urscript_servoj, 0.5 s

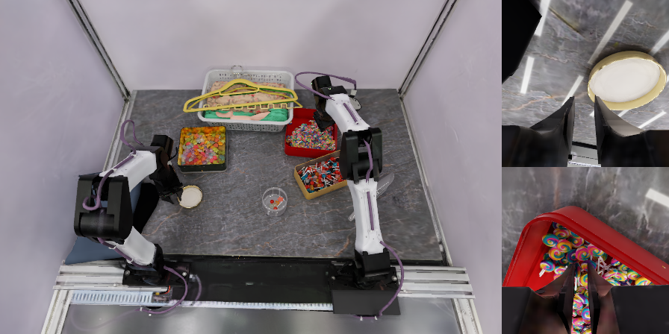R joints 10 147 130 -57 22 75, 551 -235 29, 33 -31 -89, -89 -40 -20, 12. L joints -3 91 52 -46 -3 -30, 243 283 39, 8 4 -100, 45 -89 0, 20. Camera -182 -24 989, 50 5 -87, 3 -100 -4
servoj([0.1738, 2.5587, 2.2670, -0.9914, 0.3919, 1.3137]) # right
rq_move(219) # right
servoj([-0.0547, 1.5947, 0.9071, -0.8015, -0.0457, -0.5159]) # left
rq_move(195) # left

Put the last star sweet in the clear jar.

servoj([0.1704, 2.5568, 2.2695, -0.9883, 0.3889, 1.3204]) # right
servoj([-0.0529, 1.5924, 0.9380, -0.8021, -0.0077, -0.4970]) # left
rq_move(196) # left
